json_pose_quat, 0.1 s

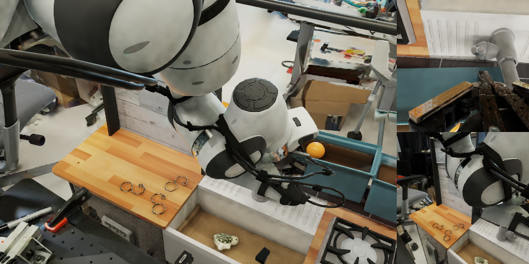R 673 -148 250, 45 -4 -89, -10 99 -10, 1. Camera 80 -349 882, 61 45 -65, 60 -80 0
{"arm": {"position": [0.673, -0.148, 0.250], "rotation": [0.232, -0.060, 0.970, -0.035], "gripper": 0.001}}

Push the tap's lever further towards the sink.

{"arm": {"position": [0.679, -0.149, 0.247], "rotation": [0.239, -0.061, 0.968, -0.035], "gripper": 0.000}}
